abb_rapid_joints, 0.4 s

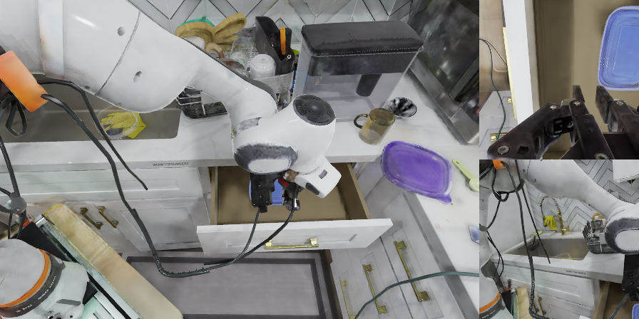R joints -15 23 -22 -114 20 138 3, 508 -354 -38, 7 3 -100, 79 60 7, 19. Camera 163 -448 569, 49 36 -79, 59 -81 0
MoveAbsJ [-14.6,23.3,-22.2,-114.0,19.7,138.0,3.3], vmax, fine, tool0;
g_MoveTo 19.3;

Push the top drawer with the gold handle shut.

MoveAbsJ [-21.0,18.6,-22.4,-119.5,22.2,137.2,-7.1], vmax, fine, tool0;
g_MoveTo 4.5;
